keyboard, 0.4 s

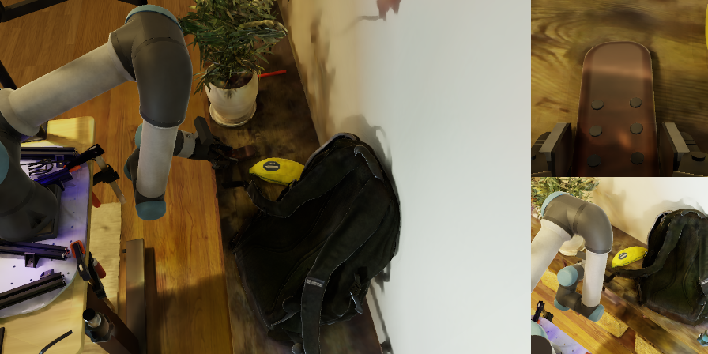R -113 1000 776, 71 64 28, 36 0 -93, 45. Camera 1333, 0 82 57, 100 0 0

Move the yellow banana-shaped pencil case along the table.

> z40
